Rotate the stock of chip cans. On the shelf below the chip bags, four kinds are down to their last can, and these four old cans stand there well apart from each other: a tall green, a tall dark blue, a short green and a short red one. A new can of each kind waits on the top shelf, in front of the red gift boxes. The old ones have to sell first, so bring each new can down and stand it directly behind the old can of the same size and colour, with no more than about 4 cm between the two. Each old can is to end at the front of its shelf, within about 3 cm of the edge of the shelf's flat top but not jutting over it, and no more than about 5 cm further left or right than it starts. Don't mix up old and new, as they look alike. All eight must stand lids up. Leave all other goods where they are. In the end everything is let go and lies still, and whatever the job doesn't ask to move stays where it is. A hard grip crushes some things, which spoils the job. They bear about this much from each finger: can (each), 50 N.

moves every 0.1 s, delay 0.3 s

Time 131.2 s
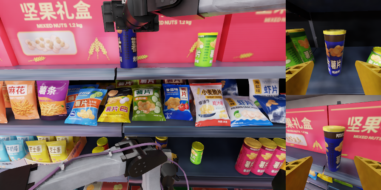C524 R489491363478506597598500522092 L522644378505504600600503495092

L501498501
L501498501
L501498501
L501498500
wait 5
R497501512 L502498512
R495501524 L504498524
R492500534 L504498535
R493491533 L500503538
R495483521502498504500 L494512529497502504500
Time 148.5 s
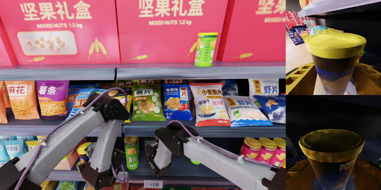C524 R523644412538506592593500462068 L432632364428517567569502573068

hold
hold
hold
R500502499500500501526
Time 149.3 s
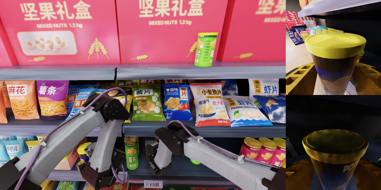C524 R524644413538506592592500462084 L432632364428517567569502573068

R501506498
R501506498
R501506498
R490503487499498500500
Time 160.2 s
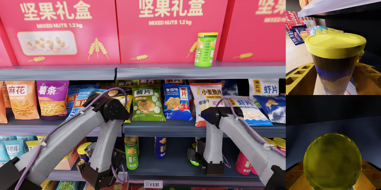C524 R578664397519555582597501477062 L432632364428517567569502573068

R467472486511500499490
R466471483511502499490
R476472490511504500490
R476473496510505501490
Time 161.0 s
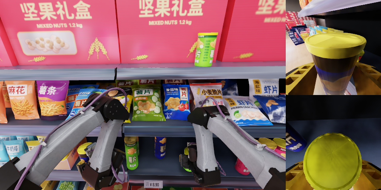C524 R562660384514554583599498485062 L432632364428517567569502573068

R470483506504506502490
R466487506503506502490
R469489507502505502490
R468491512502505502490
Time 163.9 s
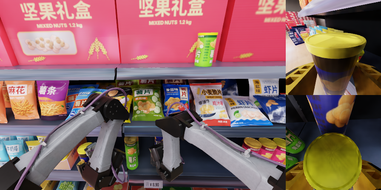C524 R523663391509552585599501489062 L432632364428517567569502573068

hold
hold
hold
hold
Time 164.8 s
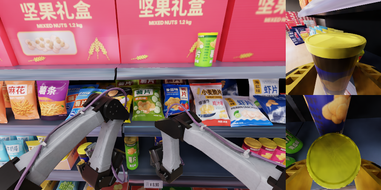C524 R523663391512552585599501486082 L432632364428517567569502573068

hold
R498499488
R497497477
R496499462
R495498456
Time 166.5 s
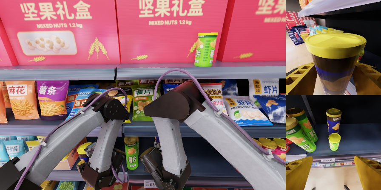C524 R518631359511553584599498489092 L432632364428517567569502573068

R524430497498499494500
R529434497497498492500
R531437496496497491500
R530439494496496491500
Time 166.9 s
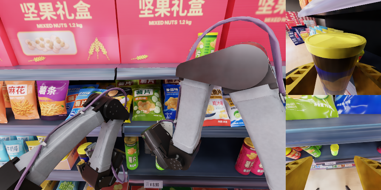C524 R519604360509549586599503488092 L432632364428517567569502573068

R529441492495494492500
R528441491496493493500
R526438492497493494500
R524434493498492495500
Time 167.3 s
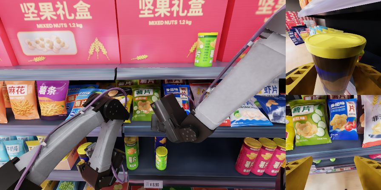C524 R526579361511545588599503486092 L432632364428517567569502573068

R524433493499492496500
R525435491499492496500
R525437490499491496500
R524439490500491496500
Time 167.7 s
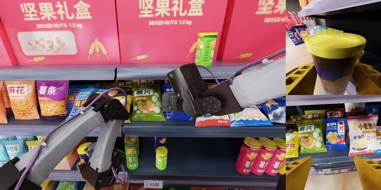C524 R535558361511543590599503487092 L432632364428517567569502573068

R524440491500491496500
R523438494501491496500
R524436496502491497500
R521439499503491498500
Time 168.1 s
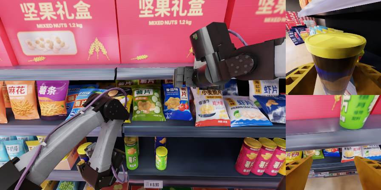C524 R544536361510539591599503488092 L432632364428517567569502573068

R518444499504491498500
R510458498503490498500
R504470498501491498500
R498485497499491497500
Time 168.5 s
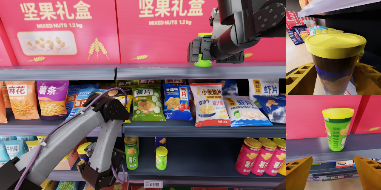C524 R554516363511535593599503487092 L432632364428517567569502573068

R495491496499492498500
R495494495500493498500
R496492495501493499500
R496490495502494499500
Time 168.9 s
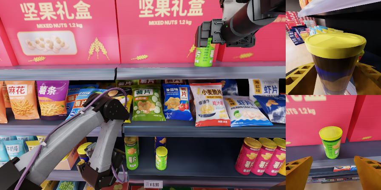C524 R558507364509534594599502489092 L432632364428517567569502573068

R496490495503494500500
R496490495503495500500
R498491495503497500500
R500491496503499501500
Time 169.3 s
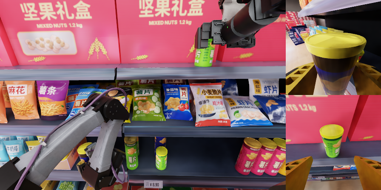C524 R558508364507535593600501492092 L432632364428517567569502573068

R501492496
R501495498
R501498500
hold
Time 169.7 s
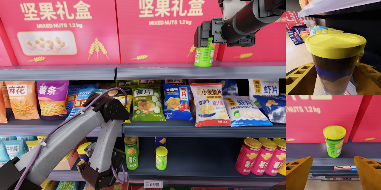C524 R557507363504534594600501496092 L432632364428517567569502573068

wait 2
R501500513
R501499525
R501499537
R498501540
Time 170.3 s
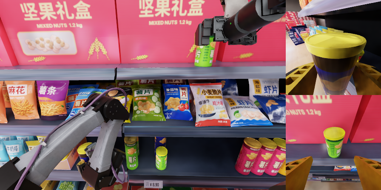C524 R557506363504533594600501496092 L432632364428517567569502573068

R496501531
R496498525502498499500
R497494523503498499500
R498495523502498500500
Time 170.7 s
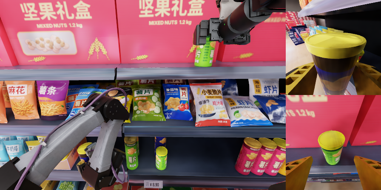C524 R559507372506535593600502493092 L432632364428517567569502573068

R497498522
R496501518
R496501516
R497501516
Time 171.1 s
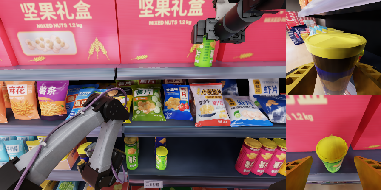C524 R559505377505534594600502494092 L432632364428517567569502573068

R498501517
R498501517
R498501514
R497501511
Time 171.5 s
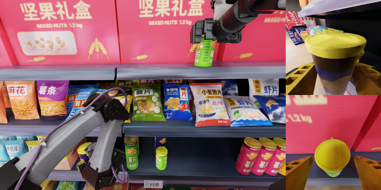C524 R559505380505534594600502494092 L432632364428517567569502573068

R497501509
R497501508
R497502508
R497502508
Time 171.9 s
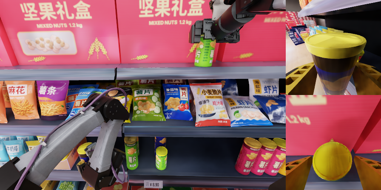C524 R559505382505534594600502494092 L432632364428517567569502573068

R498502507
R498501504
R499499502
R500498500
hold
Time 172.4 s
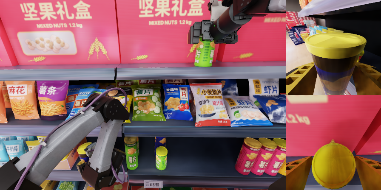C524 R558506384504534594600502495092 L432632364428517567569502573068

hold
hold
hold
R500501500500500500493
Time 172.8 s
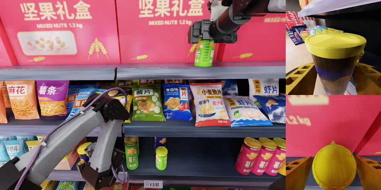C524 R558506384504534594600502495093 L432632364428517567569502573068

R500501500500500500493
R500501500500500500487
R500501500500500500487
R500501500500500500487
R500501500500500499487
R500501500500500499487
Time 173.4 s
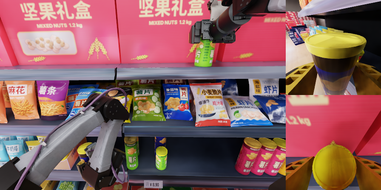C524 R558505384504533594600502495079 L432632364428517567569502573068

R500502500500500500487
R500502499500500500493
R500502500500500500493
R500502500500500500493
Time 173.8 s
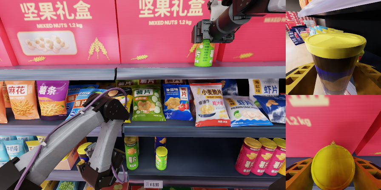C524 R558505384504533594600502495067 L432632364428517568569502573068

hold
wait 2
R500494499
R500487499
R500481499
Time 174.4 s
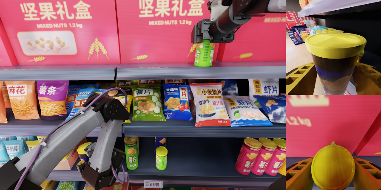C524 R558505384504533594600502495066 L432632364428517568569502573068

R501474499
R498476492
R495483485
R490492472497501499490
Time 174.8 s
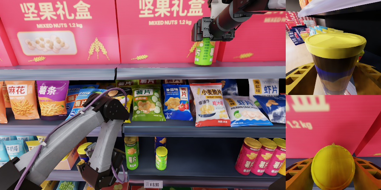C524 R558502385504532595600502496066 L432632364428517568569502573068

R486494460498502500490
R486490449501503501490
R496491454501505501490
R500499457500507501490
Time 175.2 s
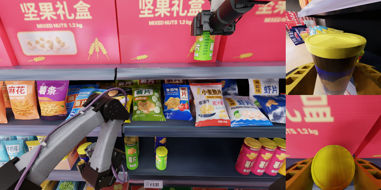C524 R555499383502533595600501498066 L432632364428517568569502573068

R499509460499507501490
R497516464497506501490
R499519466497507501490
R501519470498508501490
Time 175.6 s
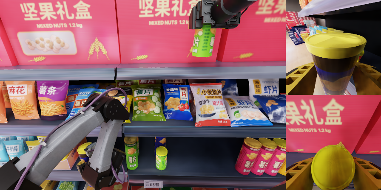C524 R549495370500528596600501500066 L432632364428517568569502573068

R498530474498508501490
R497536480498509501490
R497538485499510502490
R501523490501509503490
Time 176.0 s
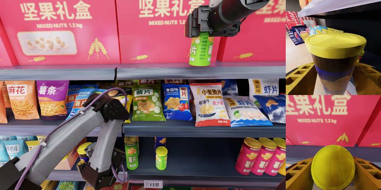C524 R544501360499530595600500501066 L432632364428517568569502573068

R501520493503510504490
R501519496504510504490
R497527496504509504490
R499522498503509504490
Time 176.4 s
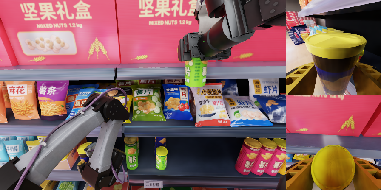C524 R540516356502535593600497499066 L432632364428517568569502573068

R499522499504509504490
R498524501504509504490
R495535502503509502490
R496530503502508502490
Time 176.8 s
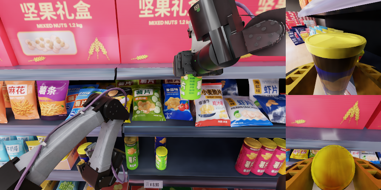C524 R537526355505535593600497496066 L432632364428517568569502573068

R497529503502508502490
R497528503503509503490
R496535502503509502490
R498530501502508502490
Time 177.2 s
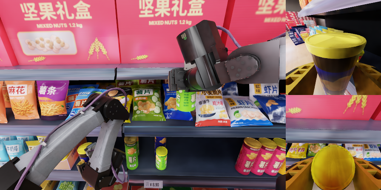C524 R534537355508536593600497493066 L432632364428517568569502573068

R499529501502508502490
R500528502503508503490
R498536502503508502490
R500532501502508501490
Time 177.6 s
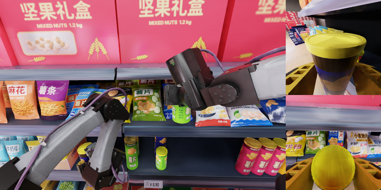C524 R532549356510537592599496490066 L432632364428517568569502573068

R501531500503508501490
R501529500504508502490
R502537499503508501490
R503531499502507501490
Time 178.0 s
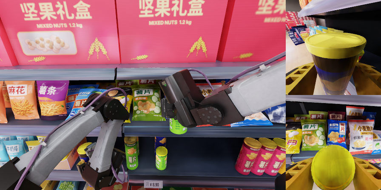C524 R530562356513538592599495488066 L432632364428517568569502573068

R504529499503507502490
R504530499504508502490
R504538499503508501490
R505532498502507500490
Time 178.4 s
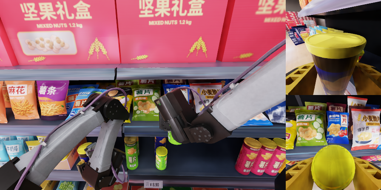C524 R529574356515539591599495486066 L432632364428517568569502573068

R506530498503507501490
R507529499504507502490
R508531498503507501490
R510535497502507500490
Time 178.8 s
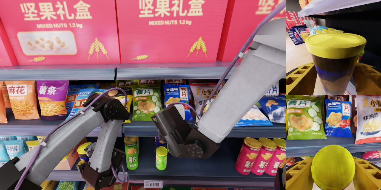C524 R529586356517540590598494484066 L432632364428517568569502573068

R510535498502507501490
R511532499503507501490
R512533501502508500490
R513533504503508501490
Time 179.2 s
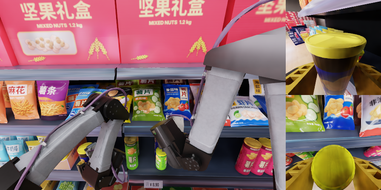C524 R529598356519541589598494482066 L432632364428517568569502573068

R511530505503507501490
R512531509503508502490
R511531512504507502490
R509529511503506502490
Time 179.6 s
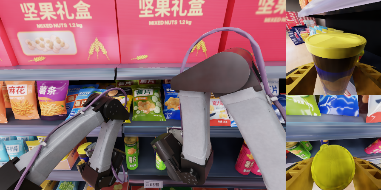C524 R531610355521543588598492481066 L432632364428517568569502573068

R512532512502505501490
R512533514502504501490
R514538517501504501490
R512532512500503499490
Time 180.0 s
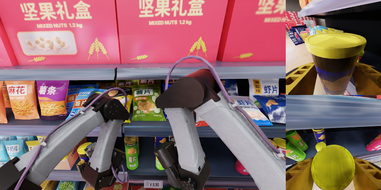C524 R535621357524542587597494476066 L432632364428517568569502573068

R512529515
R513528519500502499490
R517534523
R517529517499502498490
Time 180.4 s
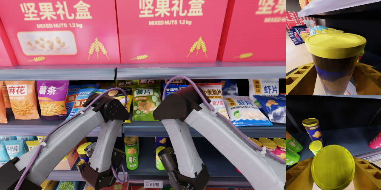C524 R539632362527542587596496472066 L432632364428517568569502573068

R518526519
R518523523
R520525530500500498490
R518522523
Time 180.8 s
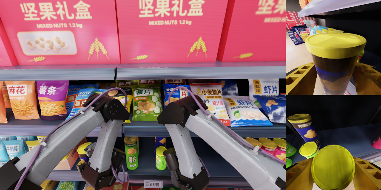C524 R544640369529541587595498469066 L432632364428517568569502573068

R519521522498499498490
R520518523499497498490
R522518530500497499490
R520516524
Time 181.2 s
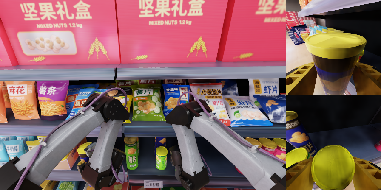C524 R550645378530540587595499467066 L432632364428517568569502573068

R520513524501497499490
R520512524501495499490
R523513528501495499490
R521511523501496499490
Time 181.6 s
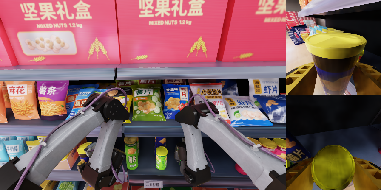C524 R558649387530539587595499467066 L432632364428517568569502573068

R522510523501495499490
R521512523500493499490
R522514523500493500490
R520515520499494500490
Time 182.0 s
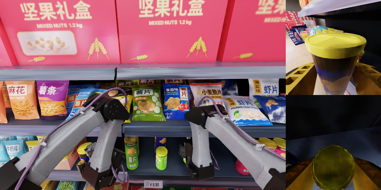C524 R566650396529536589595500469066 L432632364428517568569502573068

R517517515498494500490
R510519510496494500490
R508520507495494500490
R504519504494495500490
